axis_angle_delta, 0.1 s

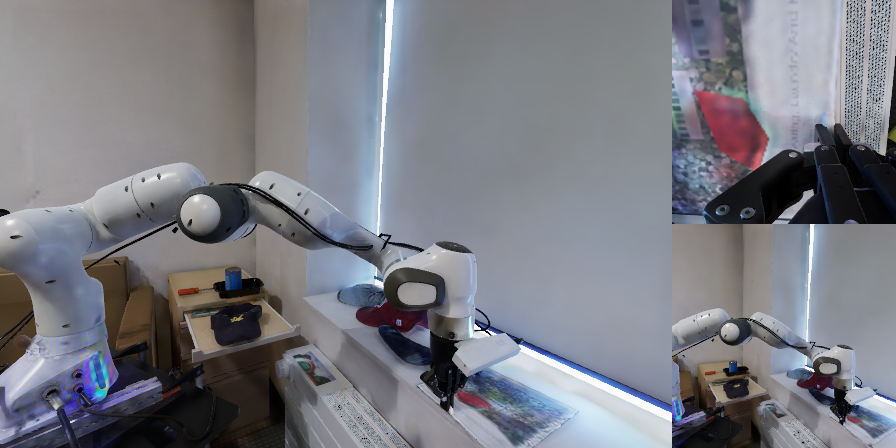R 714 356 21, 3 9 -100, -61 -79 -9, 9. Camera 771 -298 476, -45 88 -12, 89 46 2

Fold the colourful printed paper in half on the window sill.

position: -0.2 -0.2 2.8; rotation: -0.61 -0.66 -0.44 3.5; gripper: 0.0
